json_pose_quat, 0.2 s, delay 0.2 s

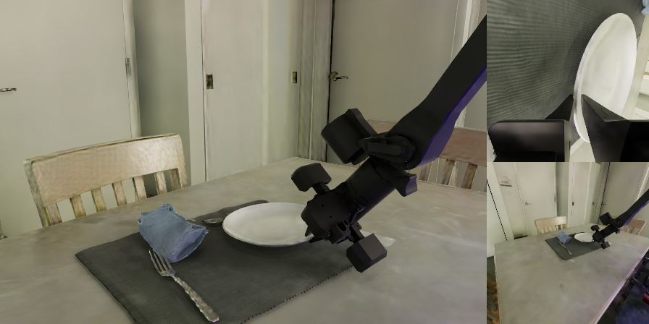R 434 -44 33, 65 -7 -76, 76 -7 65, 6. Camera 99 504 320, 65 -72 -24, -74 -67 0
{"arm": {"position": [0.434, -0.044, 0.033], "rotation": [0.260, 0.695, 0.630, 0.230], "gripper": 0.006}}

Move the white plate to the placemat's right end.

{"arm": {"position": [0.433, -0.044, 0.031], "rotation": [0.258, 0.695, 0.631, 0.229], "gripper": 0.027}}
